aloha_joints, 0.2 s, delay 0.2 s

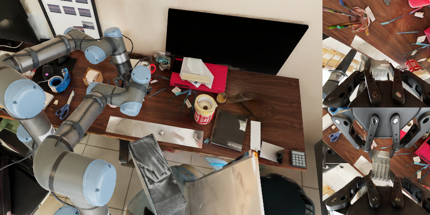R joints -48 -104 -99 -56 102 -45, 504 131 204, 1 27 -96, 100 -3 0, 56. L joints -66 -94 -106 -82 67 -62, 506 191 207, -2 -44 -90, 100 -3 0, 57. Camera 235 -535 1326, 27 43 -86, 86 -52 0
[-1.151, -1.646, -1.852, -1.428, 1.168, -1.087, 0.65, -0.832, -1.811, -1.726, -0.980, 1.775, -0.792, 0.64]

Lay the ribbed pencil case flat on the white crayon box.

[-1.135, -1.650, -1.846, -1.436, 1.172, -1.069, 0.19, -0.841, -1.798, -1.724, -0.997, 1.777, -0.802, 0.86]
